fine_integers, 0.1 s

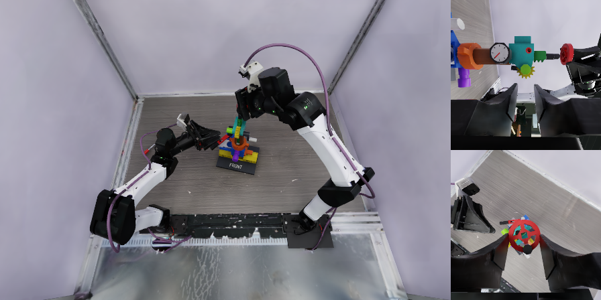R 320 -44 394, 69 50 -52, 59 -81 1, 55. L 280 63 278, 51 -86 0, 0 0 100, 32. Camera -164 11 956, 49 2 -87, -1 -100 -3
31974,-4442,39436,-23848,-7817,-13452,5539,28015,6309,27799,15325,4204,4156,3214

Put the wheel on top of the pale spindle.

31900,-3171,39789,-23284,-8180,-13565,1480,28020,6309,27804,15322,4200,4161,3262
